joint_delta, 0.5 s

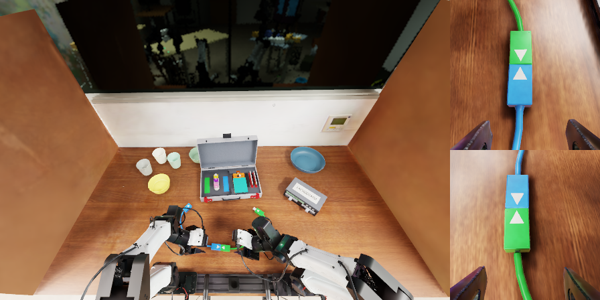R joints 45 63 14 -1 -26 -30, 128 -16 51, 10 72 -68, 99 -12 2, 51. L joints 0 69 25 -50 45 98, 128 130 57, -7 -71 -70, -100 9 0, 52. Camera -75 20 878, 68 2 -74, 1 -100 -2

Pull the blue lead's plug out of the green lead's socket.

R502496500500492501501 L498500498502504498499
